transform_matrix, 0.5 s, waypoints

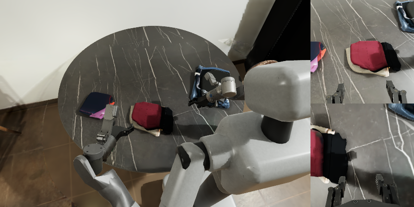R 376 23 148, 32 35 -88, -17 -90 -41, 54. L 259 415 308, 73 -37 -58, -43 -90 4, 72. Camera -163 372 1038, 56 -13 -82, -23 -97 0
right matrix: 0.932 -0.166 0.322 0.376 -0.279 -0.896 0.346 0.023 0.231 -0.412 -0.881 0.148; gripper: 0.054
left matrix: 0.536 -0.427 0.728 0.259 -0.217 -0.903 -0.371 0.415 0.816 0.041 -0.577 0.308; gripper: 0.072

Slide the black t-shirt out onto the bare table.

right matrix: 0.919 -0.356 0.170 0.366 -0.395 -0.827 0.401 0.149 -0.002 -0.435 -0.900 0.090; gripper: 0.048
left matrix: 0.536 -0.427 0.728 0.261 -0.214 -0.903 -0.372 0.414 0.817 0.044 -0.576 0.307
